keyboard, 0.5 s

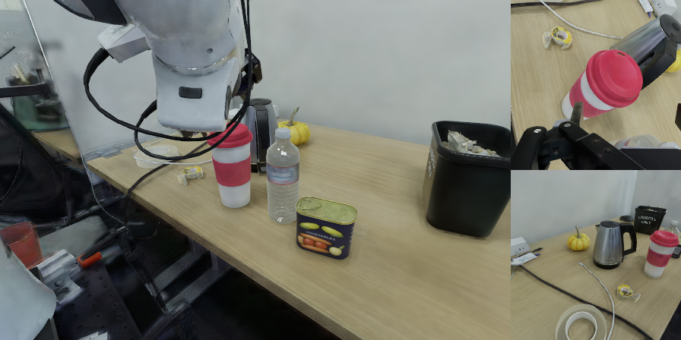R -60 121 446, -3 60 80, 78 -49 39, 87. Camera 355, -2 46 89, 100 5 0

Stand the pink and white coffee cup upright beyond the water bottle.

> a8 f47 w18 i7 e17 j11
